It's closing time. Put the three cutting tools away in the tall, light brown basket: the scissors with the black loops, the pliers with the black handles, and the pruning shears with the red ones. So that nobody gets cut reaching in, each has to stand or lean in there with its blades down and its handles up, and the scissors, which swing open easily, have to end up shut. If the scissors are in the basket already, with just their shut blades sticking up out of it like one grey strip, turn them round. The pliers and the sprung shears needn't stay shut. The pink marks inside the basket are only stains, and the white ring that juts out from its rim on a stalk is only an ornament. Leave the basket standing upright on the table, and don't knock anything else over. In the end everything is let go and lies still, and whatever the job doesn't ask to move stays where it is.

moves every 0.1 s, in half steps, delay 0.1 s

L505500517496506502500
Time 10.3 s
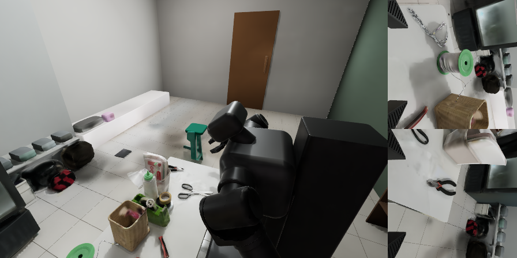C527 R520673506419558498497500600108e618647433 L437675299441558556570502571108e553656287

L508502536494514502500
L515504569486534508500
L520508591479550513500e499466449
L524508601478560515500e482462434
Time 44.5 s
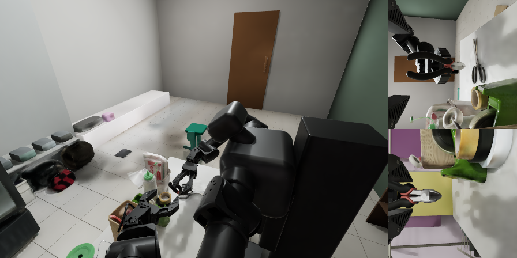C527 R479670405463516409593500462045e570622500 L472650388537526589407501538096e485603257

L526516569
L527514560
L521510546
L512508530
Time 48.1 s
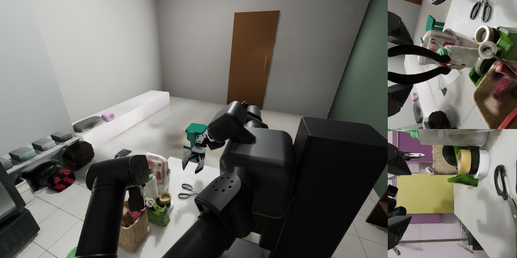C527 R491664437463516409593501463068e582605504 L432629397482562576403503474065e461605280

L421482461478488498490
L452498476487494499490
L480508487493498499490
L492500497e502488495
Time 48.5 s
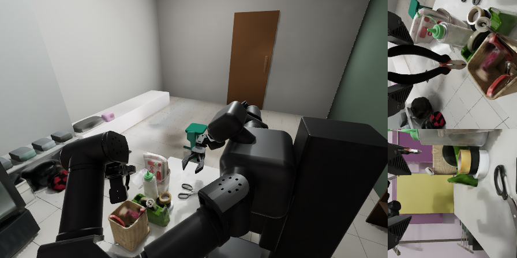C527 R491664437463517409593501462068e582605504 L421628391478571567405500469065e455599287

Le504490494
L497500497
hold
hold
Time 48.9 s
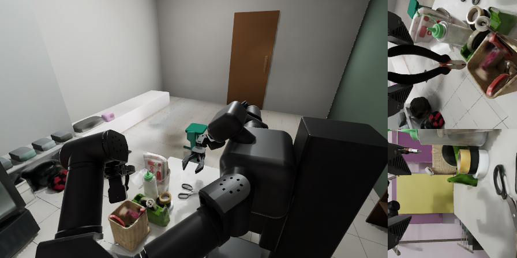C527 R491664437463517409593501462068e582605504 L421628391478571567405501469065e456598287

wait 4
L499510498497502499490
L499522498
L503554497
L505578496497502499490e515524474
L507594491e520526470
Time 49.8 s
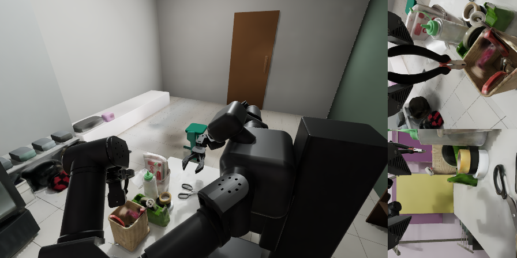C527 R491664437463517409593501462068e582605504 L420636390479572566405500469065e457601285

L507596491
L511600489
L511600491
L512592493
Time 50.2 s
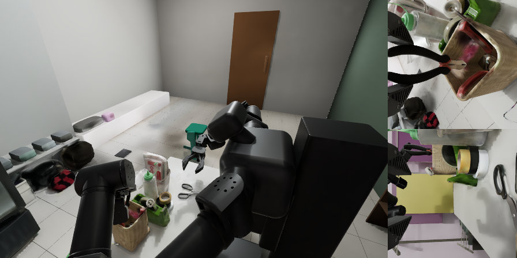C527 R491664437463517409593501462068e582605504 L420655389478572566405499470065e461607280

L512584493
L510560494
L509544494
L504530498
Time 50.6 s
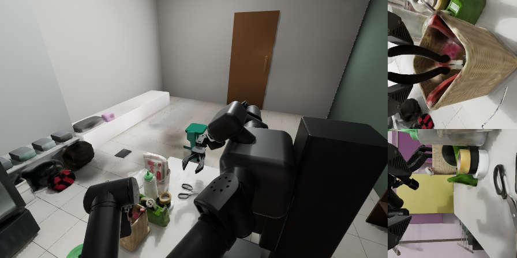C527 R491664437463517409593501462068e582605504 L421667387479572566405500470065e464611277

L506526498
L506518498
L504514498
L502508499
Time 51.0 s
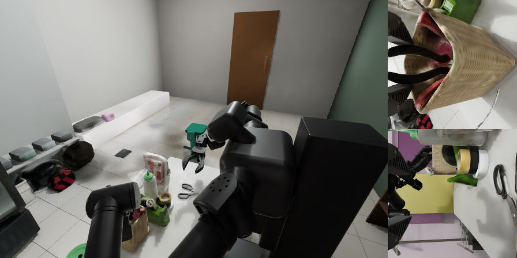C527 R491664437463517409593501462068e582605504 L421670387479572566405500470065e464612276

L502504499
hold
hold
L502502499501500497514
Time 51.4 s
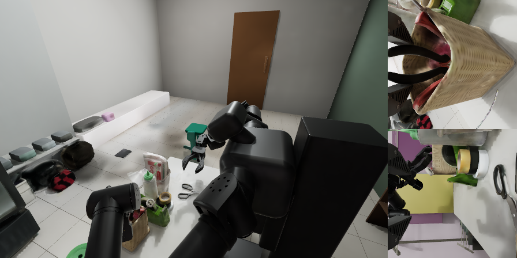C527 R491664437463517409593501462068e582605504 L421671387479572566405500470065e465612276

L502502499501500497512
L499502498500498500510
hold
hold
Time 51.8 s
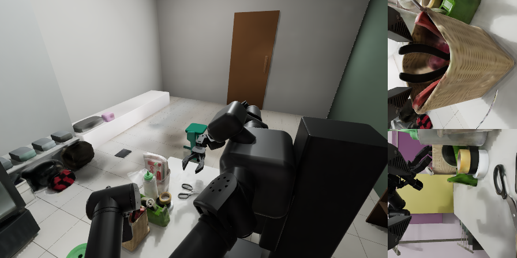C527 R491664437463517409593501462068e582604504 L421671387479572566405500469075e465612276

hold
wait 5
R503510501505506496500 L500490496
R506520500507512491500 L503482490
R507530497515526479500 L504462477
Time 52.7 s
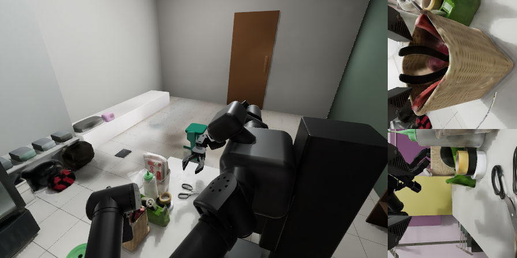C527 R491666437459520411591499458068e584600503 L422669386480572566405501469075e466611275

R504536494523538471500 L509448468
R508530493525542466500 L507442465
R509526490524544464500 L508444467
R507522491522542463505 L504458477
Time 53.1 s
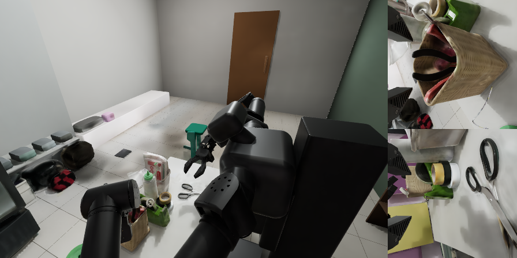C527 R491675437442546433571488430068e589588503 L424660379480572566405501469075e468607271

R504516490520540464505 L501472487
R501512493521540466508 L501488493
R501508493519538466506 L500496496
R499504492516532470507 L500498500
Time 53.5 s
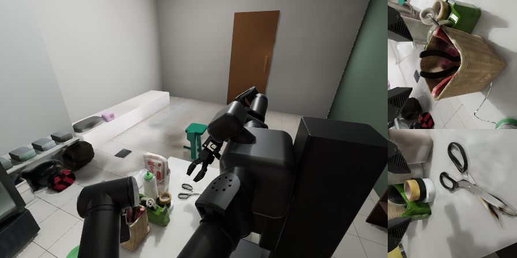C527 R494680438442572461540484410075e588585502 L424656377479572566405501469075e470604269

R494502491512528471505
R492502497511528474507
R490502497511526474505
R494504500508524473506
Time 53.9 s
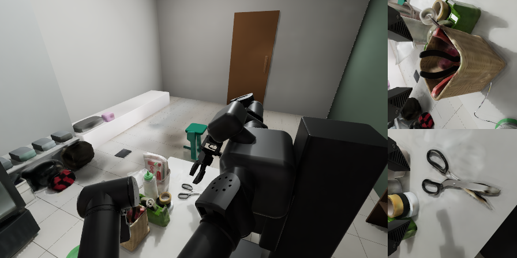C527 R496683438455587480516486402082e580598504 L424656377479572566405501469075e470604269

R491502499508524473500
R496506506509526468506e434596486
R502510504506524463505e432590480
R507516506507524458500
